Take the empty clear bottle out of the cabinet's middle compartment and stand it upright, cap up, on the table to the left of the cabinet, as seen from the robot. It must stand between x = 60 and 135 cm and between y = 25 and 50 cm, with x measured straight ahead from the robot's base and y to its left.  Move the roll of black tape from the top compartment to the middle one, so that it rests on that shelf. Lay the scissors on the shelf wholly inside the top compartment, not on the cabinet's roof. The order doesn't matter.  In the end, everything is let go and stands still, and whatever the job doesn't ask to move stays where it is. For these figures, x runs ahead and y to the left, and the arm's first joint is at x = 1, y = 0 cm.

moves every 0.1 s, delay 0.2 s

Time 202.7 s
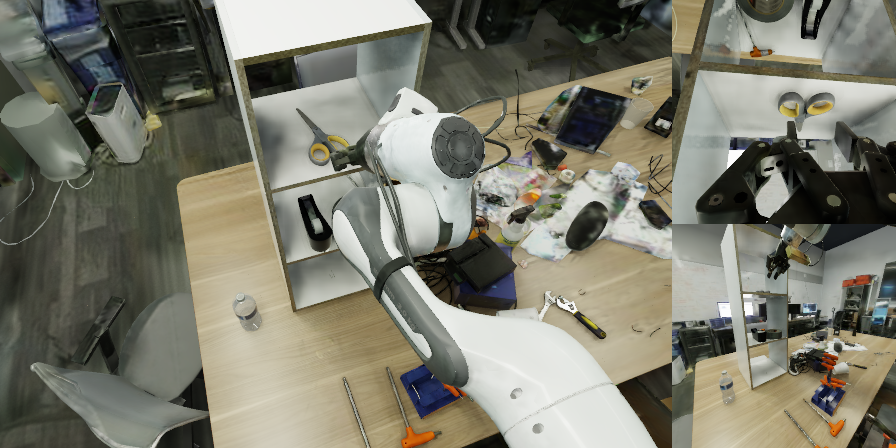C556 R500644389469569566409500458043e554622234

R499499495
R500499496
R500499497
hold
hold
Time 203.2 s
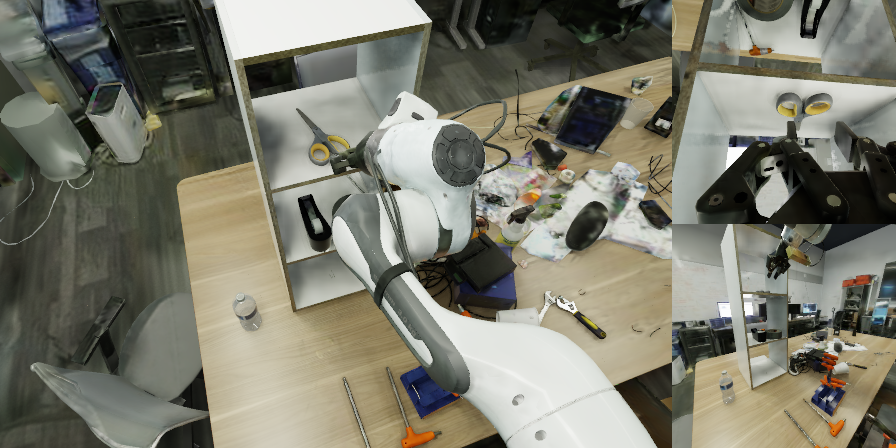C556 R500645388469568567409500458043e555621233

hold
R499500502
hold
hold
hold
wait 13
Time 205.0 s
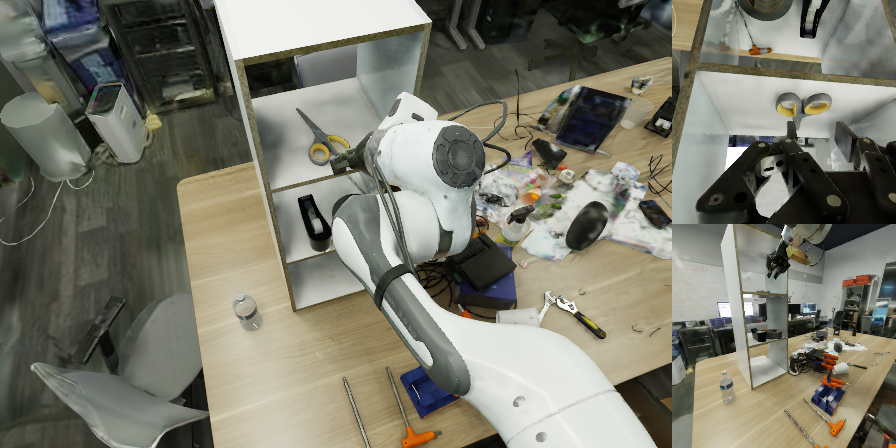C556 R500644387469567567409500458043e555621232

done
